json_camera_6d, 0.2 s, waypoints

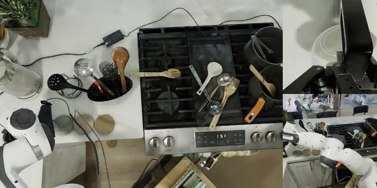R -531 184 828, -50 31 81, 23 95 -22, 27. Camera 942, 0 -22 -98
{"arm": {"position": [-0.531, 0.184, 0.828], "rotation": [0.836, -0.073, 0.544, 0.227, 0.949, -0.221], "gripper": 0.027}}

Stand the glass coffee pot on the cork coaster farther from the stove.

{"arm": {"position": [-0.531, 0.183, 0.829], "rotation": [0.838, -0.072, 0.541, 0.219, 0.953, -0.211], "gripper": 0.000}}
